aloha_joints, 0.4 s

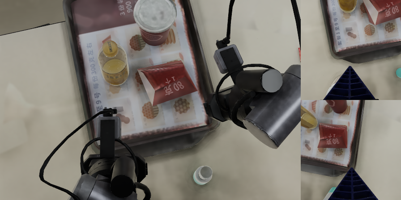R joints -19 -38 16 -121 -38 91 -62, 367 -200 121, 36 17 -92, 19 -98 -10, 0. L joints -8 4 -40 -123 -12 98 60, 296 32 92, 44 -8 -89, -16 -99 1, 0. Camera 149 -7 1120, 24 -5 -97, -20 -98 0
[-0.136, 0.070, -0.695, -2.143, -0.206, 1.706, 1.039, 0.00, -0.340, -0.669, 0.281, -2.105, -0.668, 1.586, -1.081, 0.00]

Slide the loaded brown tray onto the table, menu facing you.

[-0.239, 0.082, -0.765, -2.084, -0.161, 1.772, 0.922, 0.00, -0.383, -0.643, 0.327, -2.056, -0.664, 1.620, -1.051, 0.00]
